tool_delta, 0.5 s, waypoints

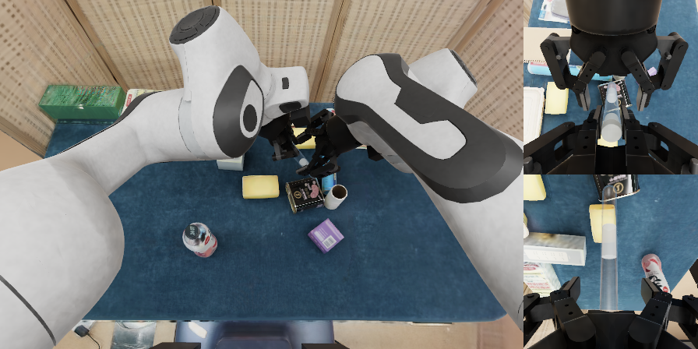R 97 572 292, -57 82 0, 0 0 -100, 69. L 71 530 293, 45 89 1, 1 1 -100, 20. Camera 850, 1 92 39, 100 -2 0

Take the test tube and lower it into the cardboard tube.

R500499499501500500501 L505503500499500500480
